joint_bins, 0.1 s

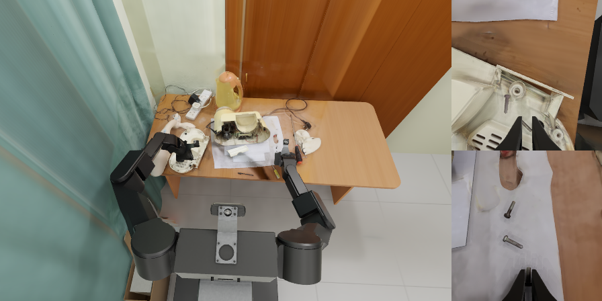R joints -32 26 35 -69 -38 -19 44, 593 -274 24, 68 0 -73, 0 -100 0, 5. L joints 62 -33 -70 49 47 -64 -37, 532 208 68, 6 -45 -89, -98 -17 3, 8. Camera -139 -5 1194, 54 3 -84, 4 -100 0

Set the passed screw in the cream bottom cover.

130 130 127 123 124 137 125 2 129 127 130 132 132 128 129 81
